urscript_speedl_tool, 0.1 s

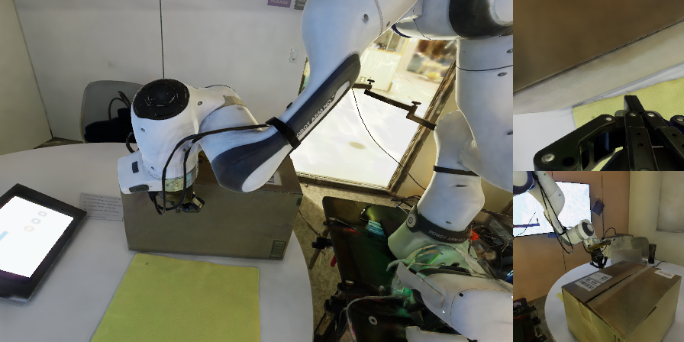R -124 408 462, -6 90 43, 92 21 -32, 0. Camera 628, 8 52 85, 99 -15 0

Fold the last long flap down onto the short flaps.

speedl(in_tool([0.063, -0.029, 0.033, 0.00, 0.00, 0.00]), a=5)
rq_move(255)
